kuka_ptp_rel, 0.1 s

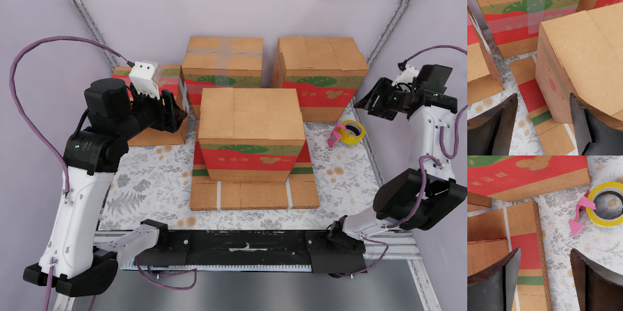R joints -26 90 91 -46 -28 4, 394 -400 279, 76 17 -63, -12 -92 -38, 57. L joints -15 62 88 -47 10 -2, 282 202 404, 84 -41 -36, -40 -91 9, 58. Camera -113 29 855, 49 2 -87, 0 -100 -2

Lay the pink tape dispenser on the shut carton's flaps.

R: PTP_REL {A1 -0.32, A2 -0.02, A3 -1.28, A4 1.41, A5 0.71, A6 -0.29}
R: GRIP(57.7)
L: PTP_REL {A1 3.09, A2 -0.05, A3 -0.15, A4 -0.22, A5 2.48, A6 1.12}
L: GRIP(58.4)
